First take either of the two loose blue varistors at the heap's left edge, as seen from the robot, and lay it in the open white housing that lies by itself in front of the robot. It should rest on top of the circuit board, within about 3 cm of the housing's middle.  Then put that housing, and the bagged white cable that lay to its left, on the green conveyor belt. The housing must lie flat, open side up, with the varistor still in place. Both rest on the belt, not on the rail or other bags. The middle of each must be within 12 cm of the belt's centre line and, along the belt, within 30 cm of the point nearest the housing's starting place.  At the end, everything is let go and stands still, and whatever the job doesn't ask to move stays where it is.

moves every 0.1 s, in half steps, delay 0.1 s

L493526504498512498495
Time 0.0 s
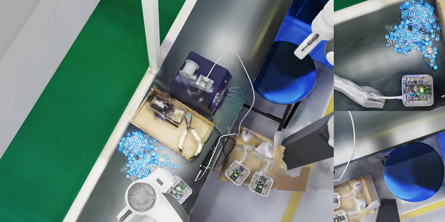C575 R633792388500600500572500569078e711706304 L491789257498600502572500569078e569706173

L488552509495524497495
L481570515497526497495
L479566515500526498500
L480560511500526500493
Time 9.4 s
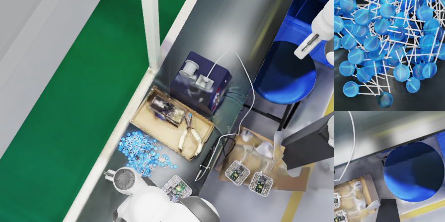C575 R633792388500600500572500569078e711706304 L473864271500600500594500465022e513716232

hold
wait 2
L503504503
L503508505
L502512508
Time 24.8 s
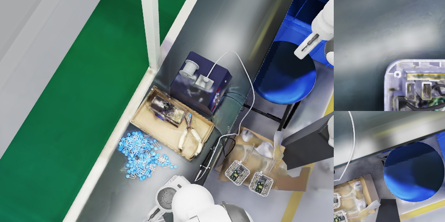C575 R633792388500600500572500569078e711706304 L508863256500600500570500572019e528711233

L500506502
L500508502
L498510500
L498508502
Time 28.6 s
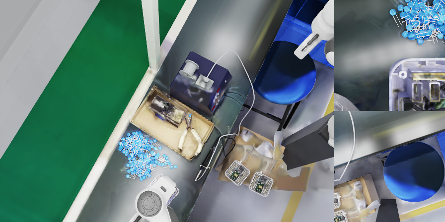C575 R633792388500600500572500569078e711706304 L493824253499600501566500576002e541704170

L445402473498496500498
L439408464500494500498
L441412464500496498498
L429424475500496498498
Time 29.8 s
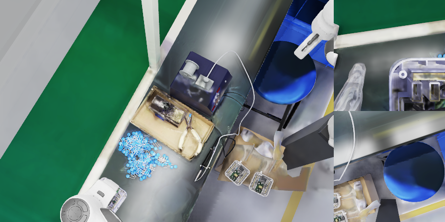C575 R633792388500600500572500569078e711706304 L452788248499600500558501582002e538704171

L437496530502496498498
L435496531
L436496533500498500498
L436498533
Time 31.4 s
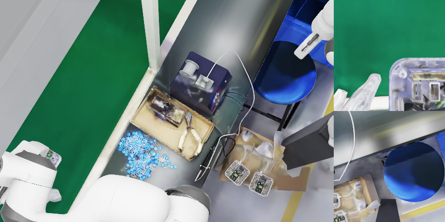C575 R633792388500600500572500569078e711706304 L398788276500600500549501587002e511721238

L444502543e440554515
L455510547500496500498
L465518553
L469524556
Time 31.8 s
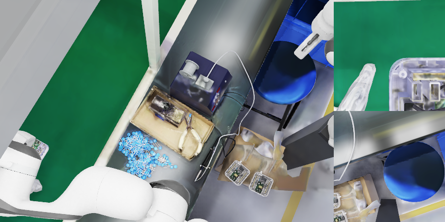C575 R633792388500600500572500569078e711706304 L389791284499600500548500588002e502731242

L487530554500498500498
L503532549
L515534550
L523538548
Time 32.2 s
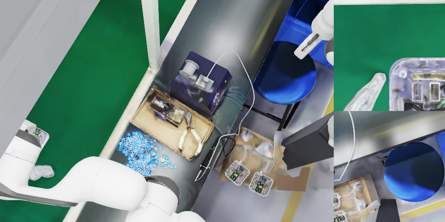C575 R633792388500600500572500569078e711706304 L387799295500600500547500588002e497741246

L530540542
L533540538500498500498
L533540538
L531544536
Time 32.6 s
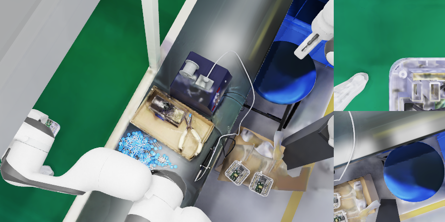C575 R633792388500600500572500569078e711706304 L393809304500600500547500588002e500743250

L531546536
L531548536
L528548535
L526550533
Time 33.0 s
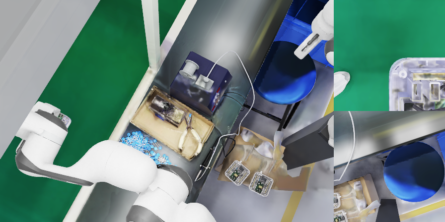C575 R633792388500600500572500569078e711706304 L401821313500600500547500588002e503746254

L523552532
L523552532
L523552530e500518508
L519556529e496522509
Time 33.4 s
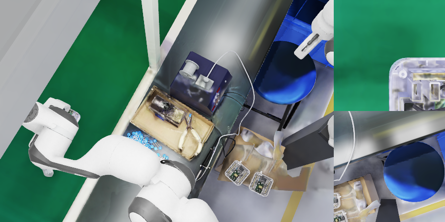C575 R633792388500600500572500569078e711706304 L405831319500600500547500588002e504750258

L516558527
L512558526
L515556531
L515554529
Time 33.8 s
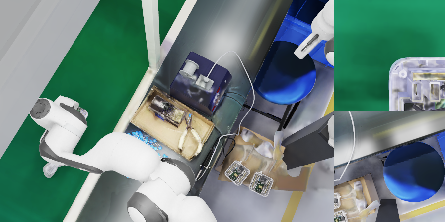C575 R633792388500600500572500569078e711706304 L410844325500600500547500588002e503756260

L512552524
L505532515
L503522514
L503516514
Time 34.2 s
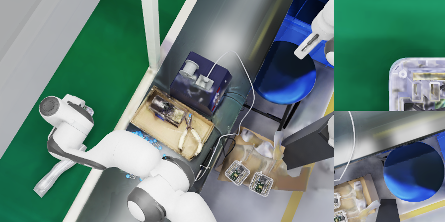C575 R633792388500600500572500569078e711706304 L412855329500600500547500589002e503763262

L505524515
L505522513
L503512512
L502506510
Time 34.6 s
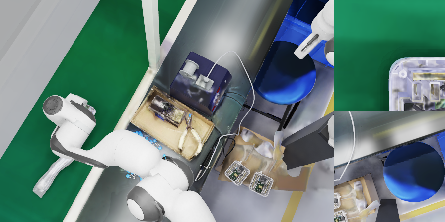C575 R633792388500600500572500569078e711706304 L413860331500600500547500589002e503768263

L502508508
L504508507
L504508509
L502506510
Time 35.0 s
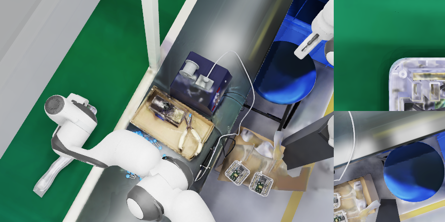C575 R633792388500600500572500569078e711706304 L414862332500600500546500589002e502769263

L501502506
L499498504
L498494502
L500494502
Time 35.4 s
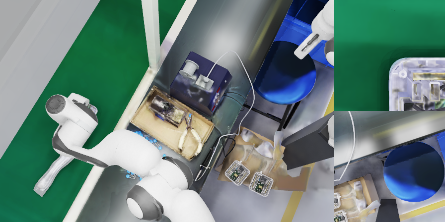C575 R633792388500600500572500569078e711706304 L414863333500600500546500589002e502770263

L500496502
L500496502
L500496502
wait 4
L500504500
L500508500
L500510500
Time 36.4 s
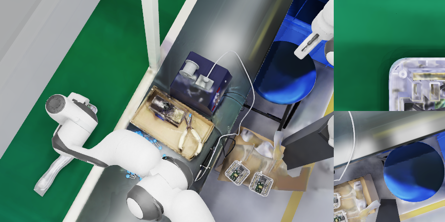C575 R633792388500600500572500569078e711706304 L414863333500600500546500589002e502771263

L498512500
L498510500
L498512500
L498510500
